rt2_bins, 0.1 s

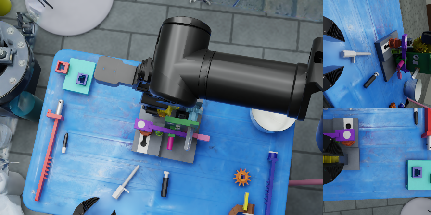R 392 29 126, 3 15 -99, 98 -19 0, 11. L 148 135 40, 68 -51 -52, -60 -80 0, 43. Camera 172 0 1089, 21 0 -98, 1 -100 0

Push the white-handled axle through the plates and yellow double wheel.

0 128 128 128 128 128 128 255 132 125 125 128 128 128 141
